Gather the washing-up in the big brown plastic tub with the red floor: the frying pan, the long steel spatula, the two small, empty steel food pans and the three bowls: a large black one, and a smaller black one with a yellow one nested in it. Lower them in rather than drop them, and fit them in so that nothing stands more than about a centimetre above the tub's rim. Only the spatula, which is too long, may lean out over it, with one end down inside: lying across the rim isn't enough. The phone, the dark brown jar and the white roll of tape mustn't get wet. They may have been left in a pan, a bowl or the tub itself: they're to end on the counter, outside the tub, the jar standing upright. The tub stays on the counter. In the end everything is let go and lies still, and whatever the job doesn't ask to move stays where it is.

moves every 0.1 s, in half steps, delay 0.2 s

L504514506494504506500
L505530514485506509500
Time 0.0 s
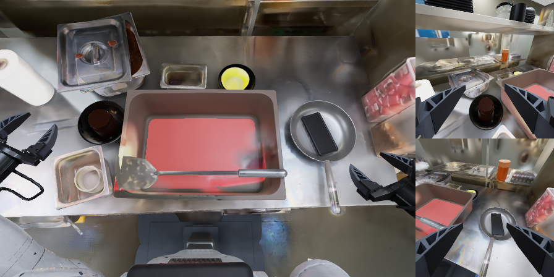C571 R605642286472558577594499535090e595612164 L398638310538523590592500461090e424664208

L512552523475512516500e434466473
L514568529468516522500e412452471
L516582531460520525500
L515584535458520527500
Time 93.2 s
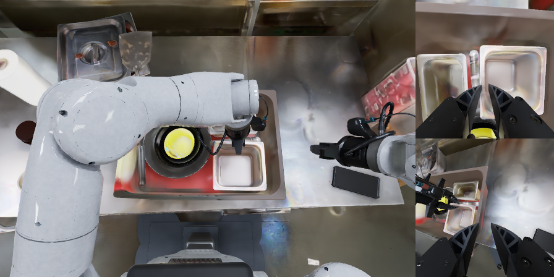C571 R578653296464587535593533516026e619589199 L530680310517598492500492400023e463570282

L492416505
L493440508
L496472502
L498490504
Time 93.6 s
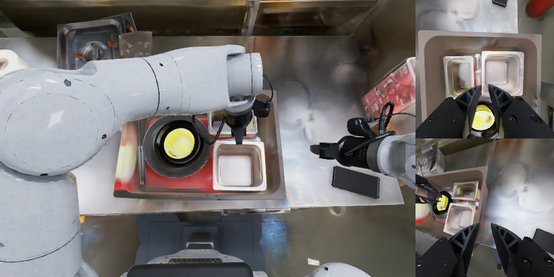C571 R578653296464587535593533516026e619589199 L527660311517598493501493400023e458559278

hold
hold
hold
hold
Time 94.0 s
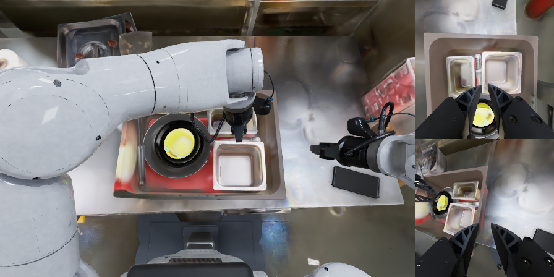C571 R578653296464587535593533516026e619589199 L527658312517598493501493400023e457557277

hold
hold
hold
hold
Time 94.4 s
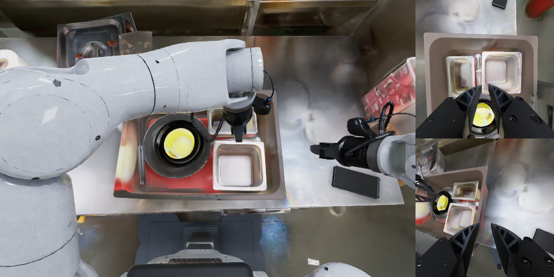C571 R578653296464587535593533516026e619589199 L527658312517598493501493400023e457557277

hold
hold
hold
hold
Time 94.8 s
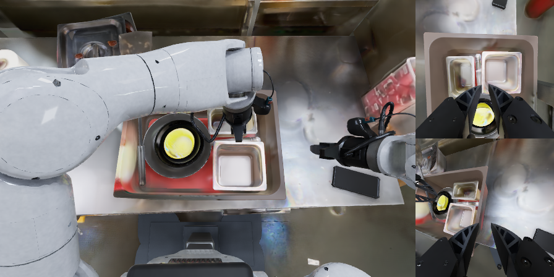C571 R578653296464587535593533516026e619589199 L527658312517598493501493400023e457557277

done
